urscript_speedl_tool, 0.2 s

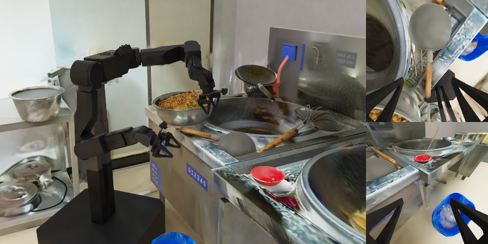R -39 680 1488, 88 37 -29, -32 2 -95, 99. L 147 580 1777, 21 97 -10, -48 1 -88, 99. Camera 789, 0 34 94, 100 0 0

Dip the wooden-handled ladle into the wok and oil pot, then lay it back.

halt
